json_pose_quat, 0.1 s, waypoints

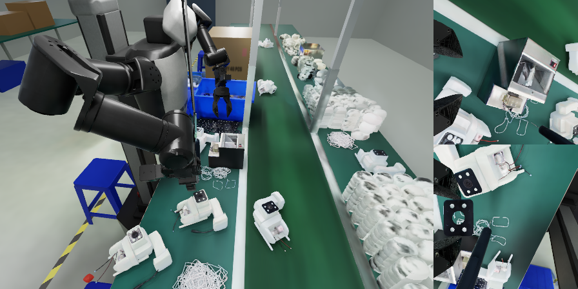R 184 -304 225, -9 59 -80, -22 77 59, 53. L 244 221 182, 14 -60 -78, -92 -37 11, 53. Camera 347 -840 819, -10 78 -62, 99 13 0
{"right": {"position": [0.184, -0.304, 0.225], "rotation": [0.005, 0.121, -0.942, -0.314], "gripper": 0.053}, "left": {"position": [0.244, 0.221, 0.182], "rotation": [0.226, 0.791, -0.516, 0.237], "gripper": 0.053}}

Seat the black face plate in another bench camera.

{"right": {"position": [0.175, -0.316, 0.223], "rotation": [0.000, 0.133, -0.947, -0.292], "gripper": 0.046}, "left": {"position": [0.242, 0.228, 0.177], "rotation": [0.210, 0.791, -0.528, 0.225]}}
